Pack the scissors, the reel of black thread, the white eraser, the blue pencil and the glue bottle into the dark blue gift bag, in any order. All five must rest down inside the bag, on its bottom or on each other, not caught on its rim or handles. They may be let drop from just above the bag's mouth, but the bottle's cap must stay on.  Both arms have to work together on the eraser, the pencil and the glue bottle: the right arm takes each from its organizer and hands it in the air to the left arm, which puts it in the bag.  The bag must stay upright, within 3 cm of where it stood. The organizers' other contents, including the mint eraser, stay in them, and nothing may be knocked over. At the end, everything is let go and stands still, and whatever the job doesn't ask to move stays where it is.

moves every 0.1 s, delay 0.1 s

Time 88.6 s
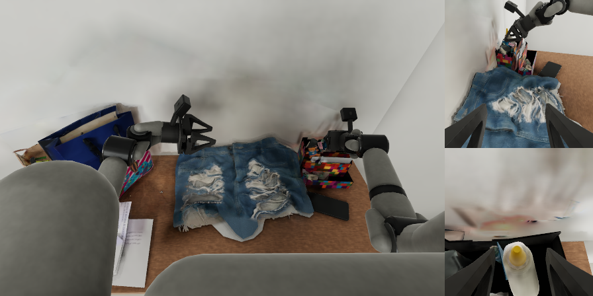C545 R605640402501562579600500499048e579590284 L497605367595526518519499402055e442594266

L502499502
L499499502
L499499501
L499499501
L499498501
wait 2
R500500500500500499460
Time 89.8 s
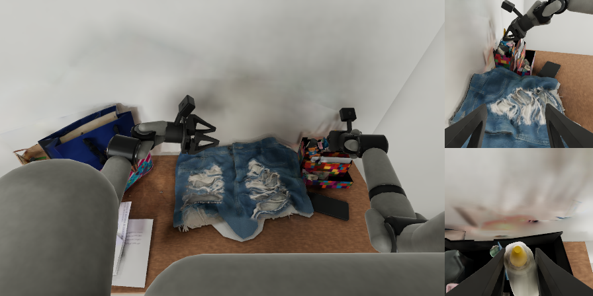C545 R605640402500562579600500500028e579590284 L498605367595526518519499402055e443594267

R500500500500500500473
R500493499
R500486499
R500480502
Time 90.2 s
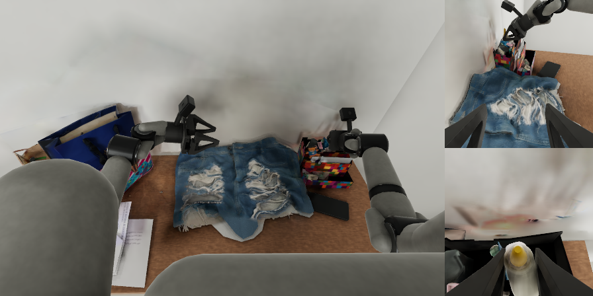C545 R605638402500563578600500500027e579590284 L498605367595526518519500402055e443594267

R501480502
R500487501
R500492502
R500495501
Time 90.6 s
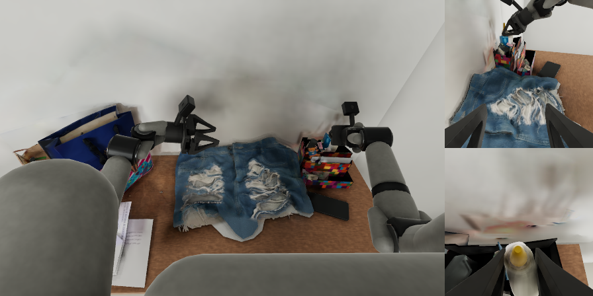C545 R605634403501562578600499500027e580590283 L498605367595526518519500402055e443594267

R500496501
R500496501
R500495501
R500496501
R500497501
R500497501
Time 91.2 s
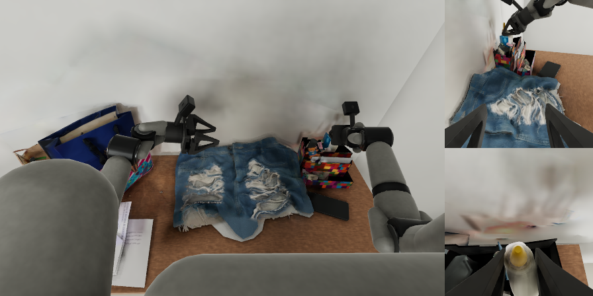C545 R605634403500562578600500500027e580590283 L498605367595526518519500402055e443594267

R500498500
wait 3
R500488500
R500477500
R500459500
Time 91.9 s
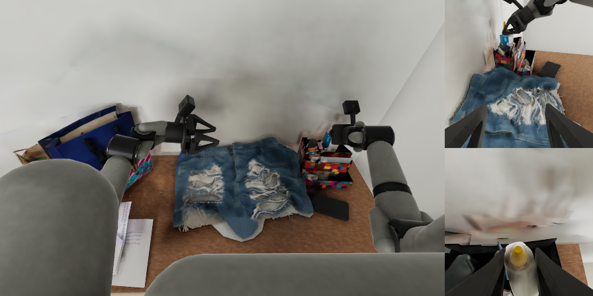C545 R604631402500563578600500500027e581590283 L498605367595526518519500402055e443594267

R500445501
R499435502
R499430502501499499490
R479441496501489499490
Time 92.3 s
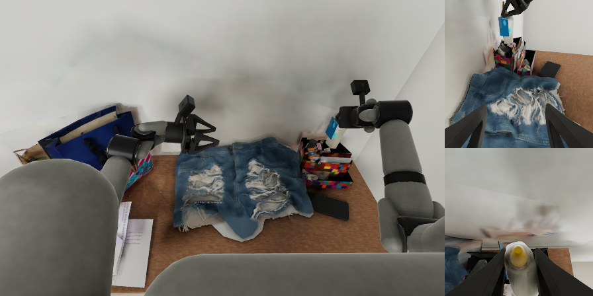C545 R603612401500564577600500500027e584588283 L498605367595526518519500402055e443594267

R461454489502481499490
R447480480500475499490
R441498477499473500490
R443508474498473500490
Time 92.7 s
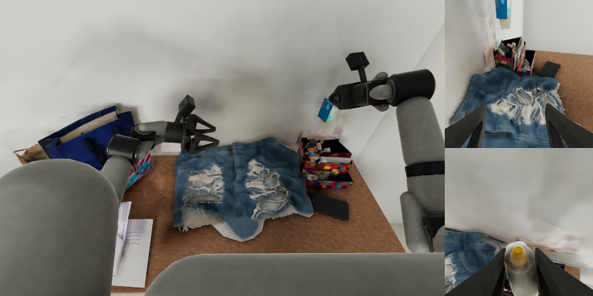C545 R585594397478561576596499529027e592585281 L498605367595526518519500402055e443594267

R443504476499472499490
R442499477500472499490
R442497478500472499490
R442495479501472500490
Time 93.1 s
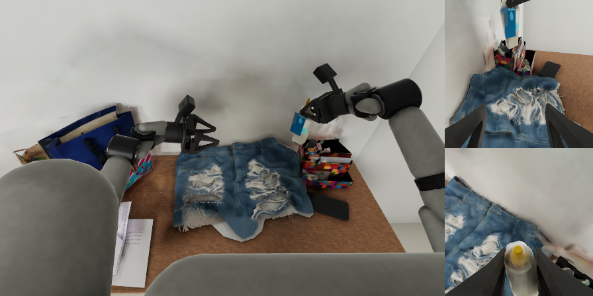C545 R557598384446563556573501569027e599582277 L498605367595526518519500402055e443594267

R442492480501471500490
R446493482501470500490
R451493485502471499490
R459497489502472498490
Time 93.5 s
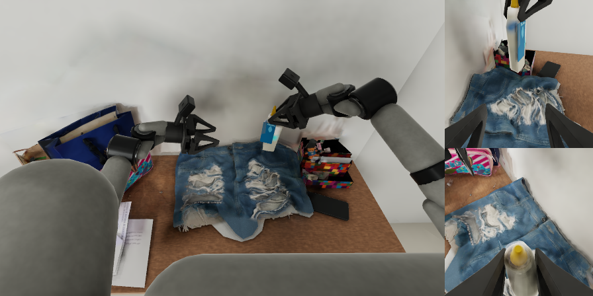C545 R534597376428562531541502591027e601576280 L498605367595526518519500402055e443594267

R460495491502471499490
R458494493501472500490
R456492492501472500490
R456492493502479500490
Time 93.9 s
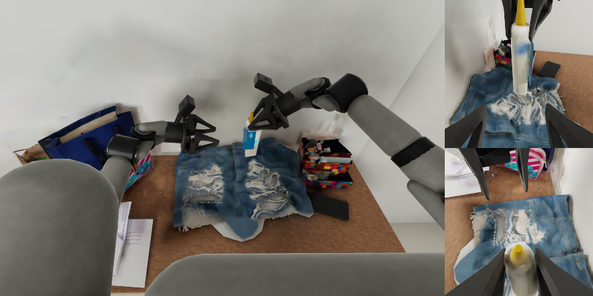C545 R516598369422563495495502600027e595570290 L498605367595526518519500402055e443594267

R458492495502487500490
R463495495501493501490
R468496497
R473498498
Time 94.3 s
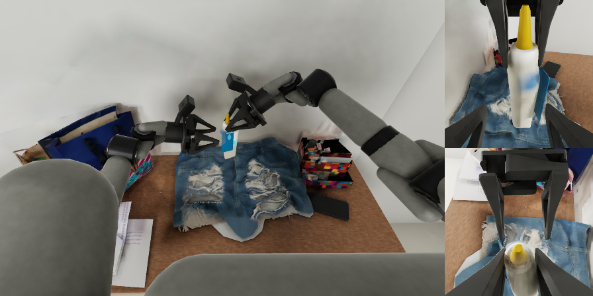C545 R501596366423562485482501598027e587569296 L498605367595526518519500402055e443594267

R476498500
R486498502
R495497503
R500499504e501494503
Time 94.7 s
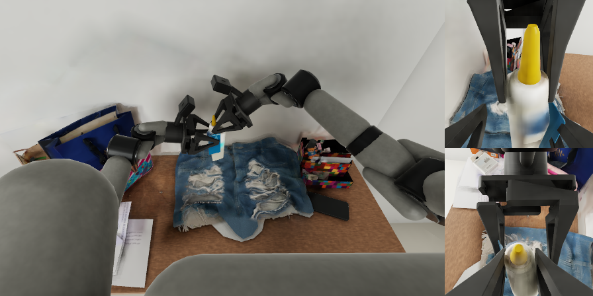C545 R494596365423561484481501598027e583570297 L498605367595526518519500402055e443594267

R500499504
R501498503
R501499502
hold
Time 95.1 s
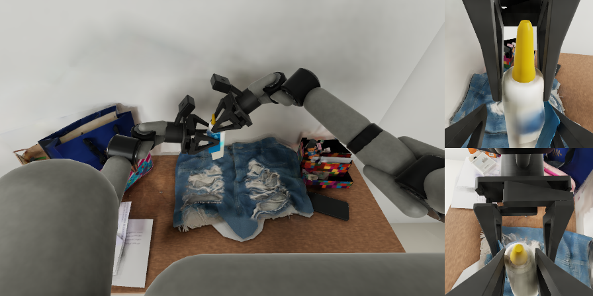C545 R494596366423562486482501598027e583569298 L498605367595526518519500402055e443594267

hold
hold
hold
hold
L500500500500500500460
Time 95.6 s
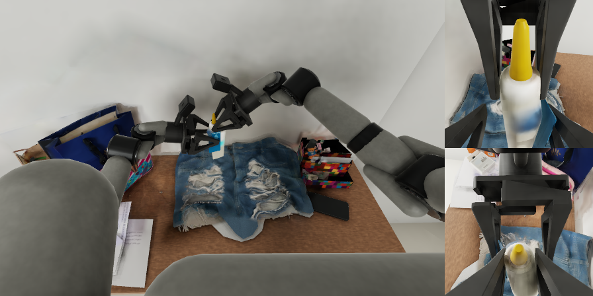C545 R494596366423562486483501598027e583569298 L498605367595526518519500402055e443594267

L500499500500500500460
L500499500500500500460
L500499501500500500473
L500499501500500500474
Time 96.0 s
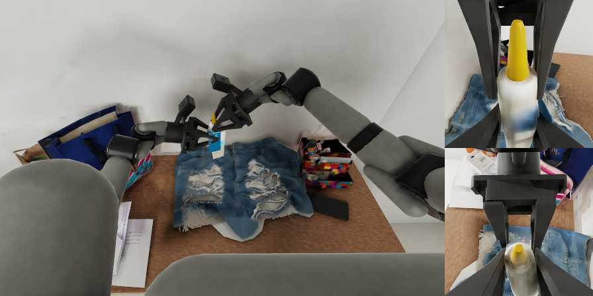C545 R495596366423562487483500599027e583568298 L498605367595526517518499402027e443594267

L500499501500500500474
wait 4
R500499499500500500530
R500499499500500500530
R500500500500500500526
R500500500500500499507 L500498499
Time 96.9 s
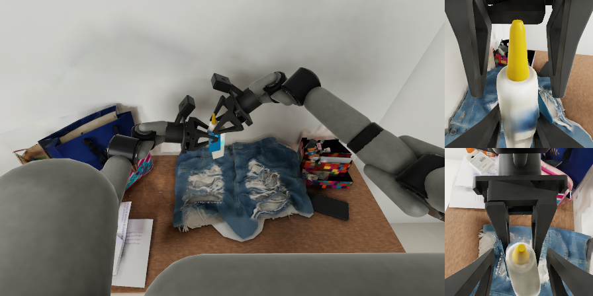C545 R495596366423562487483500599052e584568298 L498605367595526518518499402027e443594267

R508494501 L491495497
R515488503 L481493496
R531488503500507499500 L466489494501499500490
R543490504500514499500 L459487492500498500490
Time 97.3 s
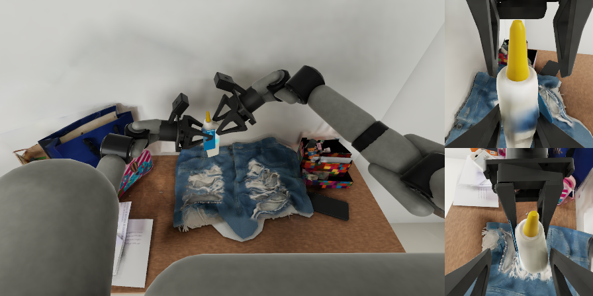C545 R500592366423563487484501599055e588568295 L491602368594526520520500402027e440593266

R551506500500522497500 L450484494500493500490
R552524494497527496500 L447481496500490500490e478489482
R550529490496528496500 L445480497499488500490e478488483
R549528491497529497500 L444481499499487501490
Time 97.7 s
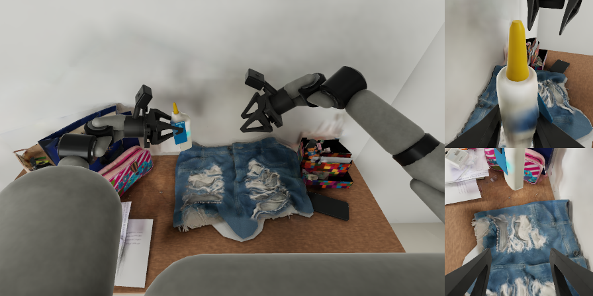C545 R517594366425565511515500599055e599570285 L471595367592526531532501405027e434591261

R550524493498529497500 L444479499500487500490
R549527490497528497500 L446480499499488500490
R548527489497528497500 L444480499499487500490
R547526489497528497500 L442481500499487500490
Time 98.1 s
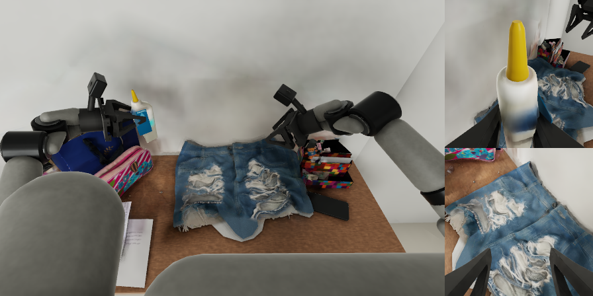C545 R537602364438568539554500584055e604580270 L447586367584526548550501413027e430588257

R547528491496528497500 L442481502499487500490
R547529493496528498500e486524473 L443483504499487499490
R549531496494527498500e485520480 L443484510500487500490
R551533498493526497500 L442486516500486500490e487478513
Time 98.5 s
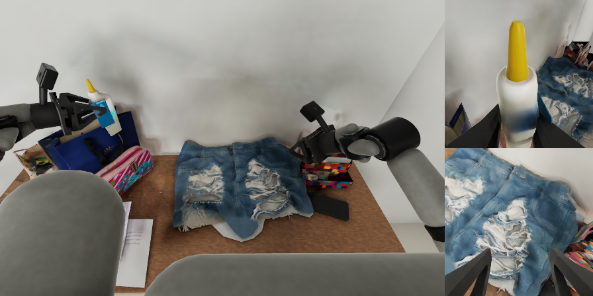C545 R558613362461573557582500557055e600590259 L423580369572526564566500425027e426584258

R551535501493525498500 L443493522500486501490e488475519
R551538501491525498500 L445496526501488501490
R549538502491524497500 L461509522501492501490
R545536503493522497500e482508508 L473519515501494501490
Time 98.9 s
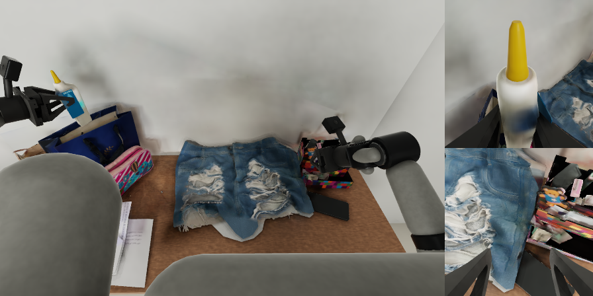C545 R578627362484580558597501526055e593597257 L399580377559526577579499439027e423577265

R529537502494517498500e485506506 L488526507
R514535502496511500500 L497531502
R503526503498507501500 L502527500
R501522501498505500500 L502522500
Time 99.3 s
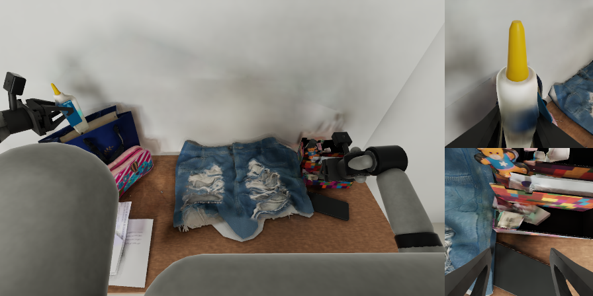C545 R589644362498585553600500504055e586600258 L394592380555526579582500443027e424575270

R502511501499503499500 L501510500
R502503501
R503499501 L501496501
R502499501 L501497501
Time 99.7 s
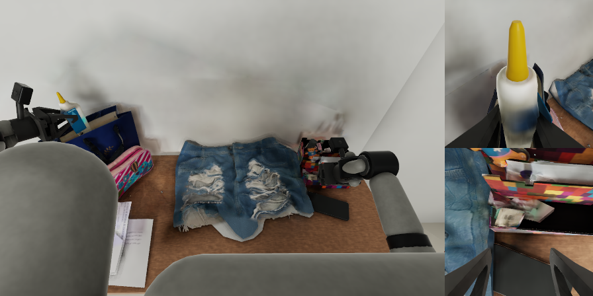C545 R589647362499585552600500502055e584601259 L394595380555526579582500443027e425576270

R502499501 L500498500
R502499501
hold
hold
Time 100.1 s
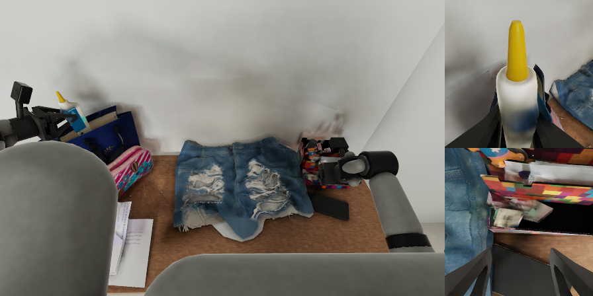C545 R589647363500585552600500501055e584601259 L394595380555526579582500443027e425576271

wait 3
R500499500500500500491 L501499500500500500516
R501498500500500500491 L500498500500500500516
R500498500500500500495 L500499500500500500514
hold
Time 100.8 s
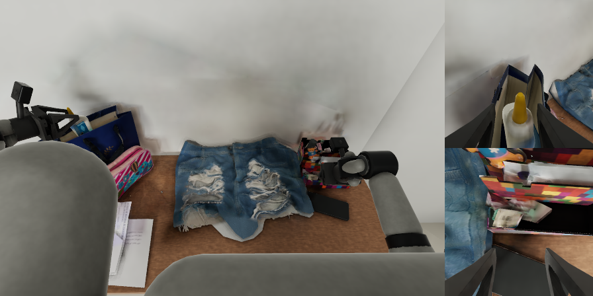C545 R589647363500585552600499501046e584601259 L394595380556526579582500442040e425576270

L509496495499502500500
L517495491499504500500
R499502507497503503500 L530491483498507501500
R497506513494505505500 L539492476497509501500
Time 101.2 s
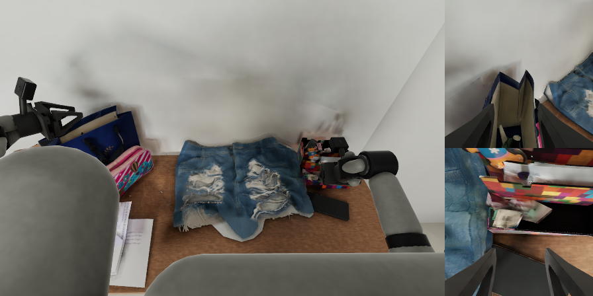C545 R589647363500586551600500500046e583601261 L400592379559526576579501439041e425578267

R494508520491508507500 L550494474496511501500
R493508524489509509500 L553498474495510501500
R492508525490509509500 L557505479494508500500
R495505524491509508500 L556510484493505499500
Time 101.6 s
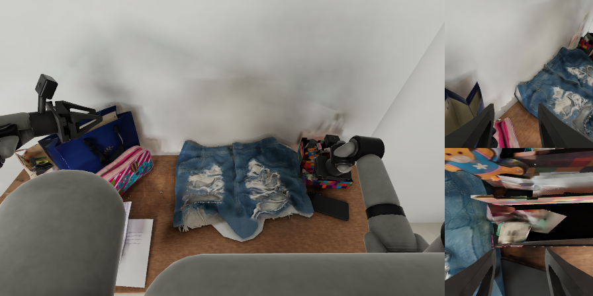C545 R587653371495593537599510487046e577596276 L424589369570532564568499427041e426585255

R495508515493507506500 L557516489493503498500
R497508509495504504500 L558520491493502497500
R499508504498502502500 L559522492492502496500
R501508501 L557520492492501496500
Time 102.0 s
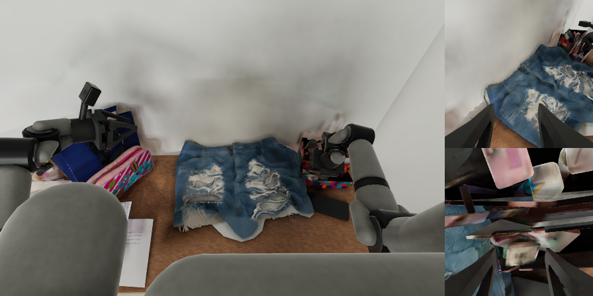C545 R586657375492595530597514479046e574590287 L444595366573536558565491425041e429589251

R500504501 L557518493493501497500
R499502499 L557518493493501497500
L557518493492501498500
L556518493493501498500
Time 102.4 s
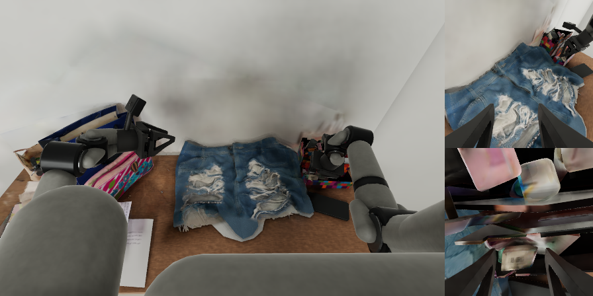C545 R587658375493595530597514478046e574589288 L472604362576539551562478425041e435594250

L551515495494501498500
L547512496495501498500
L534506499497500499500
L524503499497500499500
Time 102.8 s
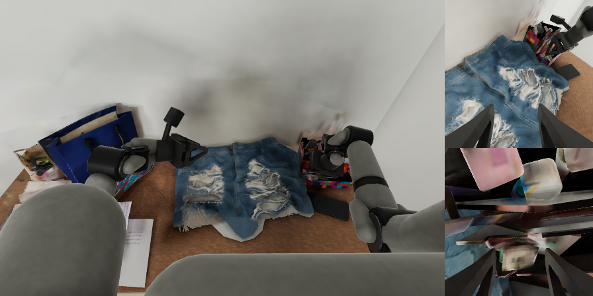C545 R586658375492595530597515478046e574589288 L490611360579541546560470426041e439597252

L509501501
L502499501e497497501
Le496497500
hold
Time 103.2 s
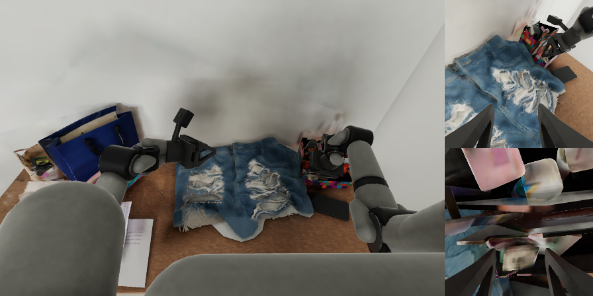C545 R586658375492595530597515478046e574589288 L494611360579541546560469426041e441598253

hold
hold
R500502499
R500504497499500501500
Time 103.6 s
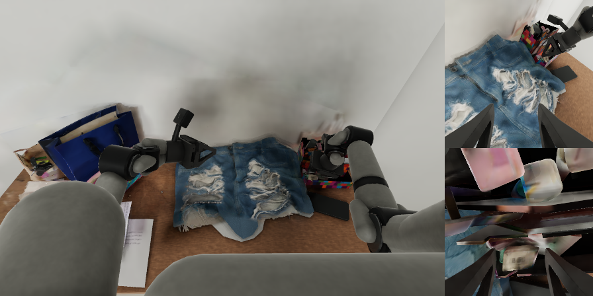C545 R586658376492595531596515478046e574589288 L494611360578542546560469426041e440598253

R500503498
R501505497
R502505498
R501506498
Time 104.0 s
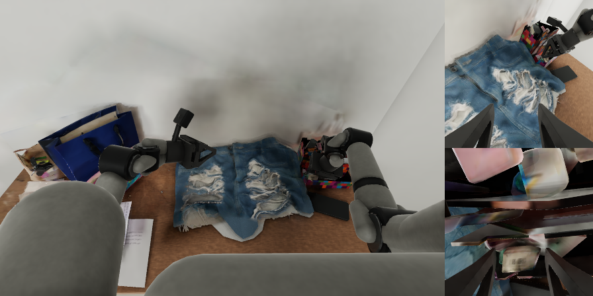C545 R586660375491595530596516478046e574589288 L494611360578542546560469426041e440598253

R501506498
R501503499
hold
hold
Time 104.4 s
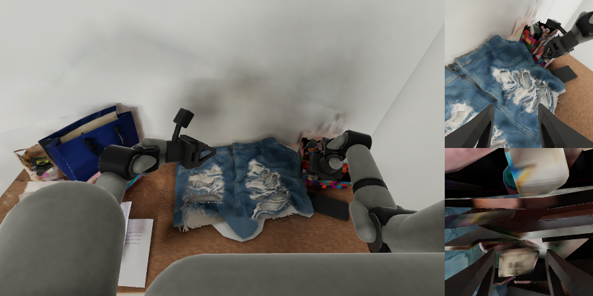C545 R586662375491595530596516478046e574589288 L494611360578542546560469426041e440598253

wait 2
R503499499
R504498499499500498500
R506498499
R507497500
R508498500
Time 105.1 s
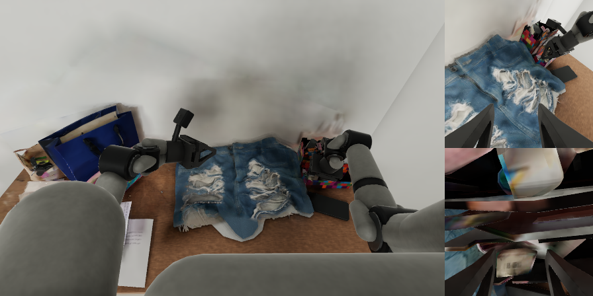C545 R587662375492595529596515478046e574588288 L494611360578542546560469426041e440598253

R509498500
R505498500
R503498500
R502498501
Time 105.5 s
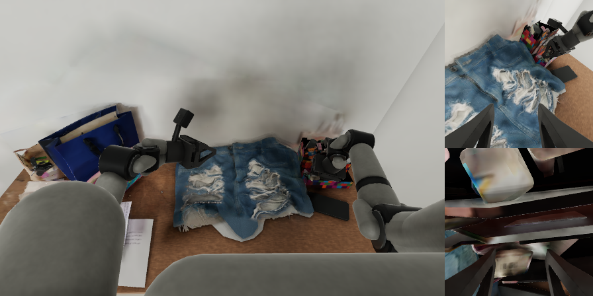C545 R589662374492595529596515477046e575587289 L494611360578542546560469426041e440598253

R502498501
R501498500
R501498500
hold
R503499500
R506499500
R508499500501500501500
R508499500
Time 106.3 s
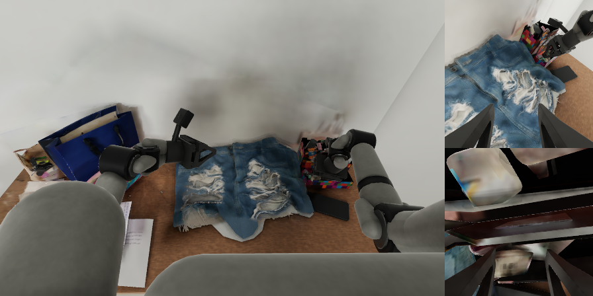C545 R591662374492595529596515478046e576587289 L494611360578542546560469426041e440598253

R508500500
R507500500
R504499500
hold
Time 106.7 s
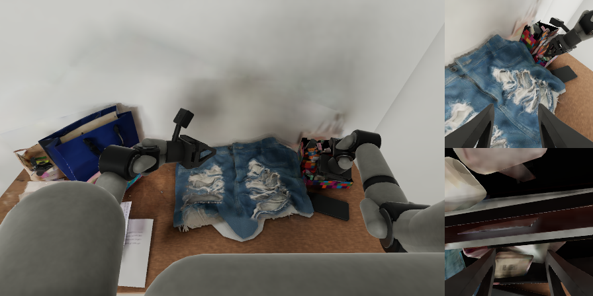C545 R594662374492595529596515478046e578586289 L494611360578542546560469426041e440598253

hold
hold
R502499500
R505499500
R505499500
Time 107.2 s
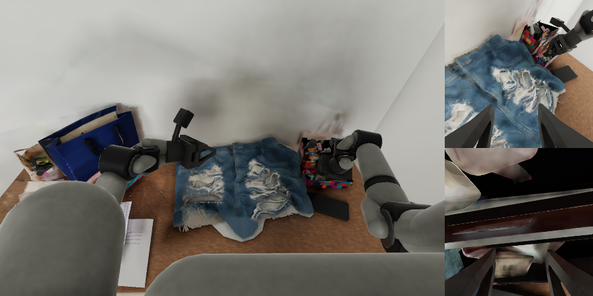C545 R594662374492595530596515478046e578586289 L494611360578542546560469426041e440598253

R502498500
R499498500498501499500
R497499500497502499500
R496498500497503499500
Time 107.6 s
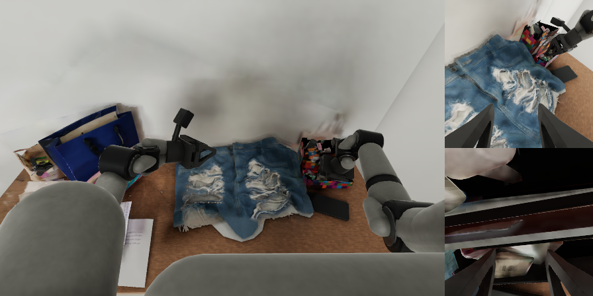C545 R596662374493596529596514477046e579585290 L494611360578542546560469426041e440598253

R495498500496503499500
R496498499496502499500
R495497500496502499500
R496498499496502499500
